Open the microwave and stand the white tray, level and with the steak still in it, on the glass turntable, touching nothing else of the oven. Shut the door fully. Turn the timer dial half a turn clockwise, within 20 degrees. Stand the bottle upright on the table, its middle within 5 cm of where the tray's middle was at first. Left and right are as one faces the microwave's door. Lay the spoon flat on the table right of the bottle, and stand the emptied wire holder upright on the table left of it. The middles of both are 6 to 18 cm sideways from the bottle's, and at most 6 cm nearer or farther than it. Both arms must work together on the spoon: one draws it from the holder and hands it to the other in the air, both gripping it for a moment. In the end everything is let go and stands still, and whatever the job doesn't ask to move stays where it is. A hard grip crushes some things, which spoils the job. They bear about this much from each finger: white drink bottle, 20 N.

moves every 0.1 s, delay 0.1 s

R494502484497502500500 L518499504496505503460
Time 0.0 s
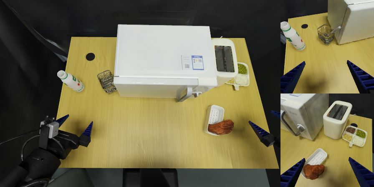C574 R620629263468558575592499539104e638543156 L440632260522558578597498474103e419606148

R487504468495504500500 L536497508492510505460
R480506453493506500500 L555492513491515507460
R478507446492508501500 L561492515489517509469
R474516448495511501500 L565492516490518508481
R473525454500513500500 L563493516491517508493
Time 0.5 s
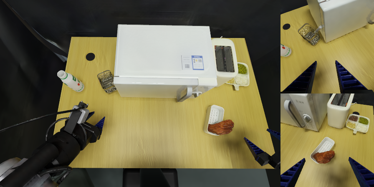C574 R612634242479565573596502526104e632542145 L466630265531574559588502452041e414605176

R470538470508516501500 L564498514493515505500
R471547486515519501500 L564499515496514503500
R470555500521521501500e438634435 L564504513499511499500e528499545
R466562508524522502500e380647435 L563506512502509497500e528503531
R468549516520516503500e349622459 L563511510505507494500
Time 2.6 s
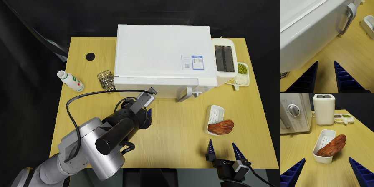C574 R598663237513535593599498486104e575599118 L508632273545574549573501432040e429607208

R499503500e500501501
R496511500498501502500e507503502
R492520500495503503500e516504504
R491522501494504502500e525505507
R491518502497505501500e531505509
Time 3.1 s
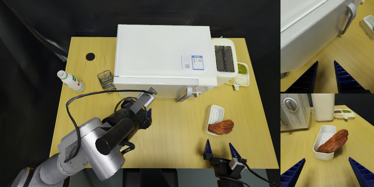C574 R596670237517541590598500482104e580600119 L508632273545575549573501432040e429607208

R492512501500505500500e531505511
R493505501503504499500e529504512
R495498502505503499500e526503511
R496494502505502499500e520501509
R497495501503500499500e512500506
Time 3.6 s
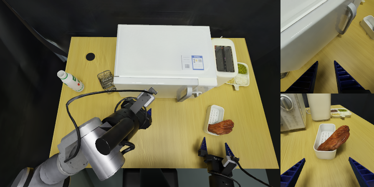C574 R594671238524535590597500474104e593602124 L508632273545575549573501432040e429607208

R498499500e505500502
hold
hold
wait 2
R502508505505501499500 L517503503504501497500
R504516511511501498500 L534507505507501493500
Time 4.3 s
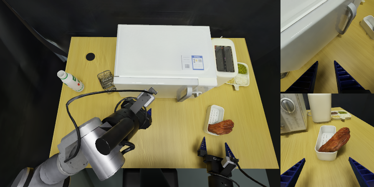C574 R595671239525531592597500474104e595604128 L510632275546572552574502432040e432609207

R504523517511501497500 L550513503508502490500
R504523521509501497500 L556515505510502489500
R504514523505500498500 L559516505511503488500
R505508522 L558516505511503488500
R506503518 L546515504508502491500
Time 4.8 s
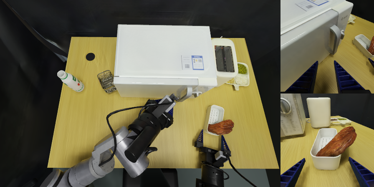C574 R597679249526518595596500474104e596614140 L538638279561549562571501430040e443618200

R505502514 L537512502506502493500
R502501507 L519506502503501497500
R500501502 L506504499
hold
hold
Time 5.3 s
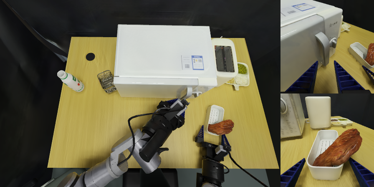C574 R598679253526518595596500473104e596615143 L547641279564543564570500429040e451622197

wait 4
R501500500501500500460 L507504508500500500495
R501500500501500500460 L515510515500500499495
R500500500500500500461 L519512518
R500500500500500500480 L518514518e512492521
R500500500500500500483 L514510514e506491520
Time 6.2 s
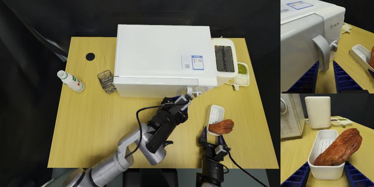C574 R598679253526517595596500473069e596615143 L554645286565542564571499429036e456621201

R500500500500500500483 L509507509
R500500500500500500483 L504504504
L503501500
R501492500
R501485499
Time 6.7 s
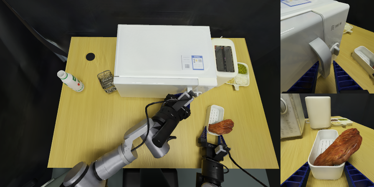C574 R598678253526517595596500473069e596615142 L556647288565542564570500429036e457619206

R501480499 Le494495507
R501481500 Le493494509
R501488500
R501495500
hold
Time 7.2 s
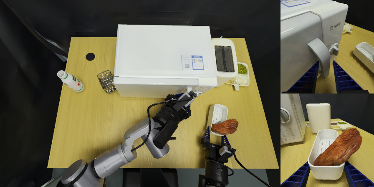C574 R598672252526517595596501473069e596613138 L556647288565542563570500429036e456618207

hold
hold
hold
hold
hold
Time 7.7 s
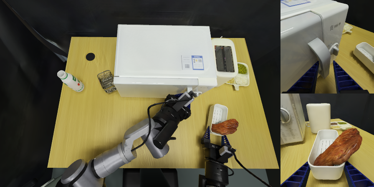C574 R598672253526517595596500473069e596612138 L556647288565542564570500429036e456618208

hold
L500500500500501500479
L500500500500501500479
L499500500500500501488
L500500500500500500494
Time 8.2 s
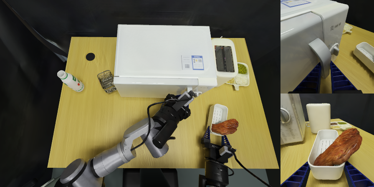C574 R598671253526517595596500473069e597612138 L556647288565542563570500428021e455617208

L500500500500500500494
L500500500500500500494
L500500500500500500504
hold
R498498499500498500490 L499500493500501500500
R495497499500495500490 L498500486500503500500
R492495498500492500490 L495500472500505500500
R491494498500491500490 L492500462500507500500
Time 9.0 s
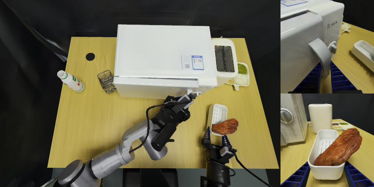C574 R597670252520517596598500479069e600610138 L555647282567542561567500426021e451617205

R491494498500491501490 L486500452499509500500
R490494498500491501490 L481499446499510500500
R490494497500491500490 L476499446500511500490
R490494497500491500490 L473499448500511499490
R490495497500491500490 L468498451500510499490
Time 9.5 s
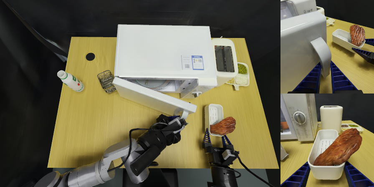C574 R593667251505517598600500495069e609605138 L545648256577542548553500415022e431613197

R490494497500491500490 L465498453500510500490
R490494497500491500490 L461498457500510500490
R490494498500490500490 L459497460500511500490
R490494498500490500490 L455497464501511500490
R490493499501491500490 L453497467501510500490e462441494
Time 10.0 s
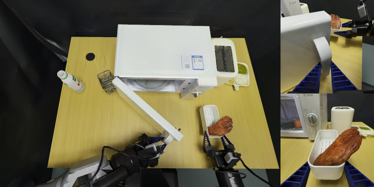C574 R588664250488518598599500512069e618599141 L524648234585543532535500406023e408595190

R490493499500491501490 L457497475500509500490
R491493499500491501490 L462497482500508500490
R492494499501492500490 L473497489501506499490
R493495499501494500490 L481497495501504499490
R497498500 L491497499
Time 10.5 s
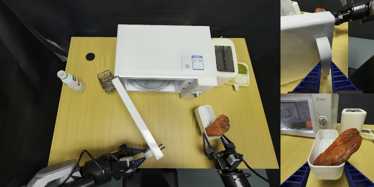C574 R585661248475517595597500526069e625594146 L507648224588543521523499403023e398574190

R498498501 L498497502
L501497503
L501497503
L501497503
L501497503
L501497503
L501497503
R485499502500496500490 L501497503
R470497504500492500490 L501497503
R456495506500488500490 L501497503
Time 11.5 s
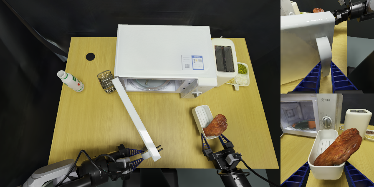C574 R578661249469517593595500532069e625595148 L506648224588543520523499403023e398572191

R450495508500486500490 L501497503
R449495513500488500490 L501497503
R451495518500490501490 L501497503
R453495523500493501490 L501497503
R456496528501496500490 L501497503
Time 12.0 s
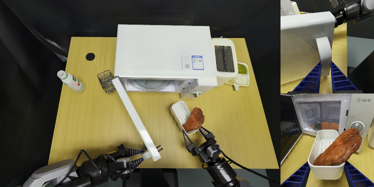C574 R554659257451518585587500550069e620603154 L506648224588543520523499403023e398572191

R459496532 L501497503
R462498536 L501497503
R464499537 L501497503
R466499538 L501497503
R468500539 L501497503
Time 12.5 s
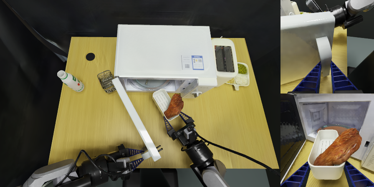C574 R533659274449517584586499552069e598619159 L506648224588543520523499403023e398572191

R469500540500502501490 L501497503
R475501539 L501497503
R480501537 L501497503
R487501536 L501497503
R489501535 L501497503
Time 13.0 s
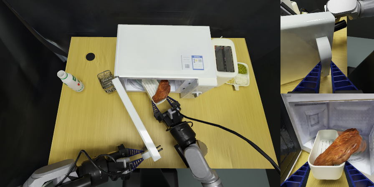C574 R520659293451517585587500550069e578626172 L506648224588543520523499403023e398572191

R492502534 L501497503
R492501535 L501497503
R492500535 L501497503
R492500535 L501497503
R493504531e507487543 L501497503
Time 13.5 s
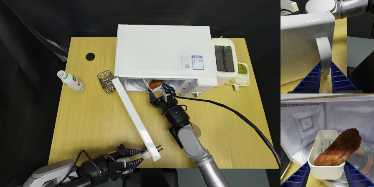C574 R517659311451517586587500550069e577624191 L506648224588543520523499403023e398572191

R493506527 L501497503
R496510516 L501497503
R498511507e503490520 L501497503
R499512502e499495510 L501497503
R499509502 L501497503
